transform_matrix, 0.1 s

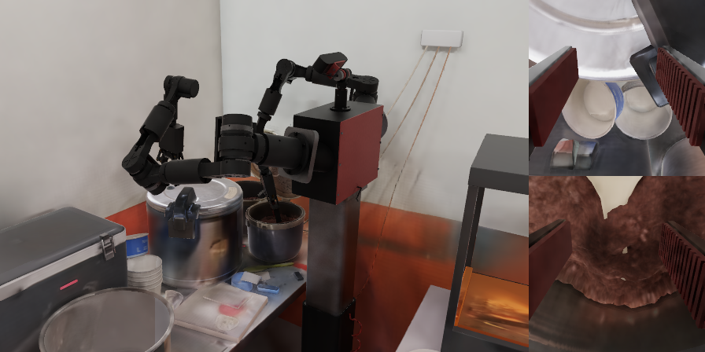R 294 -173 168, -19 -14 -97, 73 -68 -4, 58. L 464 268 437, 12 -4 -99, -99 1 -12, 53. Camera -763 1386 1045, 55 -76 -34, -81 -59 0
right matrix: 0.658 0.729 -0.190 0.294 0.715 -0.684 -0.143 -0.173 -0.234 -0.041 -0.971 0.168; gripper: 0.058
left matrix: -0.019 -0.992 0.123 0.464 -0.999 0.014 -0.035 0.268 0.033 -0.124 -0.992 0.437; gripper: 0.053

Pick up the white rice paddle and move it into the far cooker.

right matrix: 0.658 0.733 -0.172 0.289 0.718 -0.680 -0.149 -0.175 -0.226 -0.026 -0.974 0.161; gripper: 0.059
left matrix: -0.097 -0.986 0.139 0.464 -0.995 0.093 -0.039 0.253 0.025 -0.142 -0.990 0.435; gripper: 0.055
